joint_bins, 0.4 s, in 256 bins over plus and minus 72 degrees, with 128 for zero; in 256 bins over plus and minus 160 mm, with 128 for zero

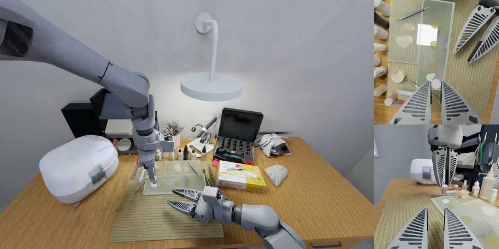R joints -92 -20 -14 -103 2 4 47, 235 77 48, 38 89 -24, 92 -39 1, 39. L joints -48 30 140 -108 -78 48 -22, 301 166 91, -1 1 -100, -99 -16 1, 23. Base. Camera -113 26 637, 83 -1 -56, 0 -100 1

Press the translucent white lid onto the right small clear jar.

128 128 128 128 128 128 128 85 128 128 132 143 157 111 101 33 128 128 128
